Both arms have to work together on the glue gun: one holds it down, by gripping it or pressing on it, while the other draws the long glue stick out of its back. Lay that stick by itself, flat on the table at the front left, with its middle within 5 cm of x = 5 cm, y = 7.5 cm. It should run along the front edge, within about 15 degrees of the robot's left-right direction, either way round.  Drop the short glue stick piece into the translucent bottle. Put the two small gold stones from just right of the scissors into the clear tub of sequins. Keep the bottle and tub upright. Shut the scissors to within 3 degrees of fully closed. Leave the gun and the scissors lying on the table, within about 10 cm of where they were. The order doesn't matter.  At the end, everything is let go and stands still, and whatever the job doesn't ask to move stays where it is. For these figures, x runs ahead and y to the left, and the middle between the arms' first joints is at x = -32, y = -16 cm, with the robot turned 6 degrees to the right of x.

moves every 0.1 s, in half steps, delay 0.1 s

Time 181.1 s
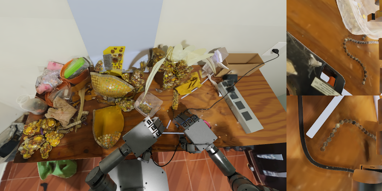C563 R567659282481597517509519402032e660615197 L527654277522596520542472586032e442621182

R502518500500500500488 L500518500500500500489
R502518500 L500518500
R500516502 L500514500
R500514502e488510489 L500514500
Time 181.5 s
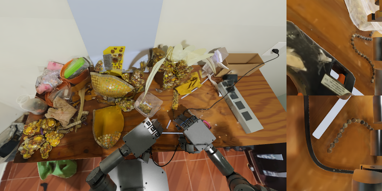C563 R567663282481597517509519402019e659615197 L527658277522596519543473586019e443620183

R500512502e488510487 L500514500
R500508500 L502508500
R500508500 L502506502
R500510500 L500508502
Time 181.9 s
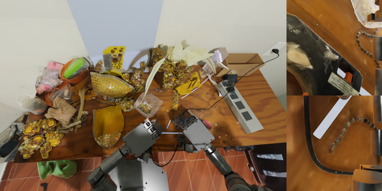C563 R567665282481597517509519402019e657617196 L527661277522596519543473586019e443620184

R500510500 L500508500
R500508500 L500508500
R500506500 L500508500
R500506500 L500508500
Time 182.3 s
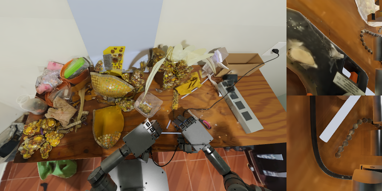C563 R567667282481597517509519402019e656617196 L527663277522596519543473586019e444619185

R500506500e492506490 L500506500
R500506500e492506488 L500506500
R500504500500500500495 L500506500
R500502500500500500495 L500504500
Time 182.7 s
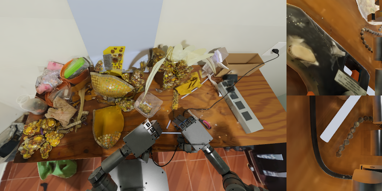C563 R567668282481597518509520402017e656618195 L528663277523595519543472586018e445619186

R500502500 L500504500
L500506502
R500502500 L500506502
R500502500 L500506500
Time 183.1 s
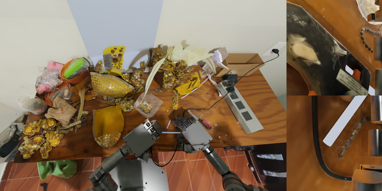C563 R567669282481597517509519402013e655618195 L528663277523595520543472586016e445618187

R500504500 L500506500
L500504500
R500504500500500500496
R500504500
